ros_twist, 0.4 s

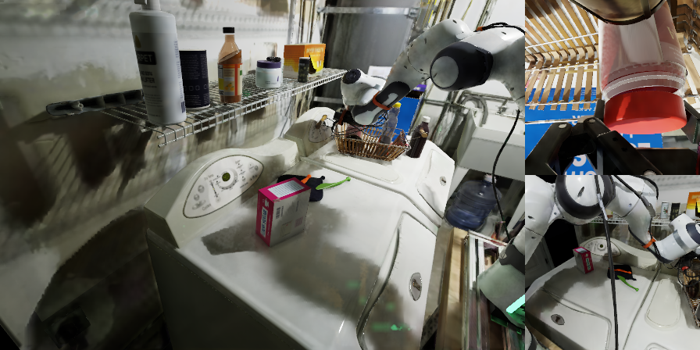R 600 -565 113, 0 -71 -71, 100 -1 0, 65. Camera 289 691 499, 48 -72 -51, -81 -58 6

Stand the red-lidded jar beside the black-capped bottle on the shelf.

twist: {linear: {x: -0.001, y: 0.001, z: 0.125}, angular: {x: 0.00, y: 0.00, z: 0.00}}
gripper: {position: 0.024}
